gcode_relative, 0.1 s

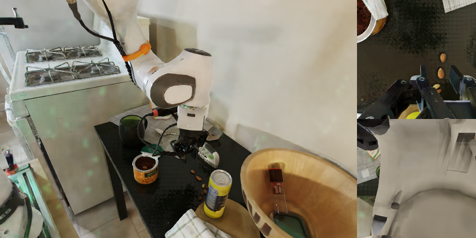R 479 -120 85, 0 0 -100, 99 -13 0, 36. Camera 124 -424 537, 59 60 -54, 73 -68 5

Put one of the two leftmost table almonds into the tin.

G91 G1 X0.9 Y-0.4 Z-4.5 A0.0 B0.0 C0.0 S35.6
